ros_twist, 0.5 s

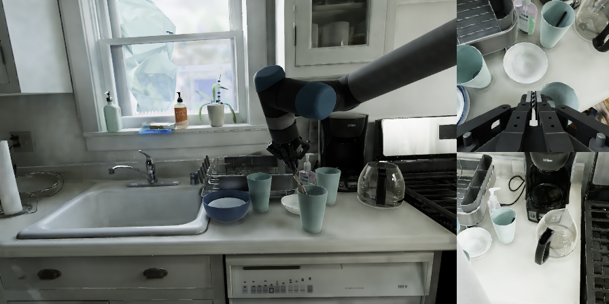R 656 82 209, 21 -46 -86, -84 -54 9, 4. Camera 61 629 426, 86 -47 -22, -49 -87 -5

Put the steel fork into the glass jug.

twist: {linear: {x: 0.012, y: -0.050, z: 0.173}, angular: {x: -0.02, y: -0.02, z: 0.07}}
gripper: {position: 0.000}
